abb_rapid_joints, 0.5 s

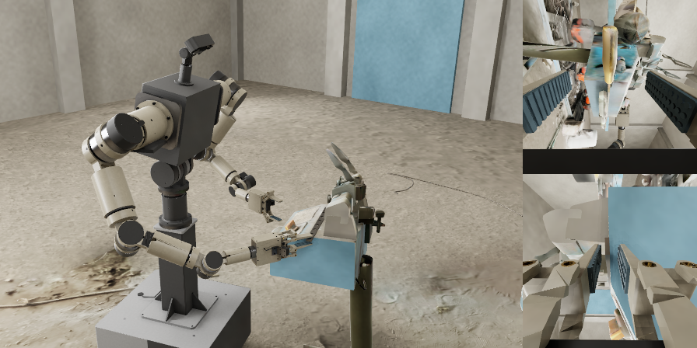R joints 137 -68 36 49 -2 34 -48, 589 -282 869, 70 71 0, 0 0 -100, 18. L joints -68 -102 112 -92 -142 27 75, 364 129 761, 87 -49 2, 0 5 100, 74. Camera 983 -1730 1634, -33 88 -34, 94 35 0
T_ROB_R: MoveAbsJ [137.2,-67.5,36.2,49.4,-1.7,34.3,-47.7], vmax, fine, tool0;
T_ROB_R: g_MoveTo 17.9;
T_ROB_L: MoveAbsJ [-67.9,-101.7,111.9,-91.6,-141.8,27.4,74.5], vmax, fine, tool0;
T_ROB_L: g_MoveTo 74.4;

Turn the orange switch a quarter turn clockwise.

T_ROB_R: MoveAbsJ [136.3,-65.7,36.6,50.4,-1.7,35.3,-47.4], vmax, fine, tool0;
T_ROB_R: g_MoveTo 20.1;
T_ROB_L: MoveAbsJ [-67.9,-101.7,111.9,-91.5,-141.9,27.5,74.5], vmax, fine, tool0;
T_ROB_L: g_MoveTo 75.6;
